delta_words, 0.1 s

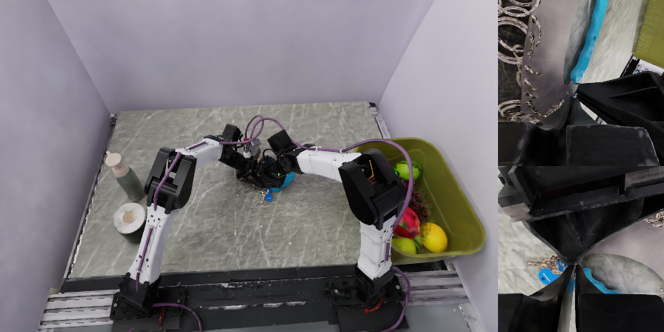R 52 846 504, -52 83 19, 37 1 93, 3. L 33 852 513, 82 56 -14, 54 -83 -13, 2. Camera 881, -1 82 57, 100 2 0

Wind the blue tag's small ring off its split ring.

R right 3 away 1 tipaway 0 close 3 L left 1 down 2 near 3 tipnear 1 close 2
